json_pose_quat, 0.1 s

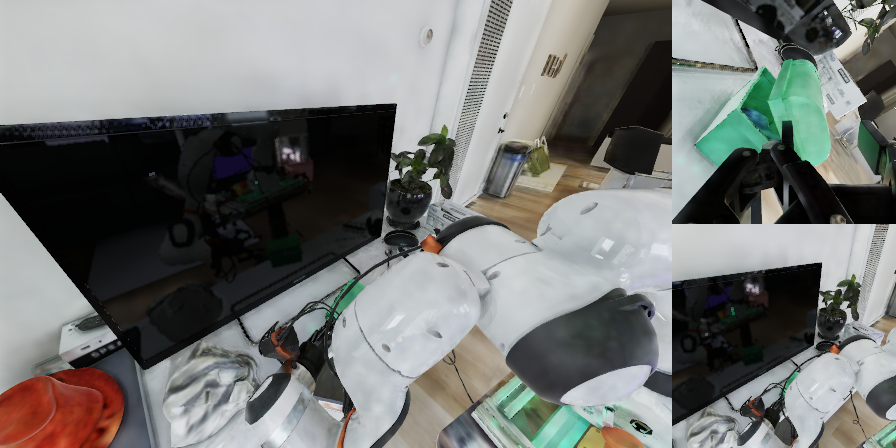R 398 380 110, 55 -83 -10, -48 -41 78, 52. Camera 49 577 684, 74 -40 -54, -47 -88 2
{"arm": {"position": [0.398, 0.380, 0.110], "rotation": [0.544, 0.741, -0.034, 0.393], "gripper": 0.052}}

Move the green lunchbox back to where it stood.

{"arm": {"position": [0.396, 0.381, 0.124], "rotation": [0.472, 0.797, -0.110, 0.361]}}
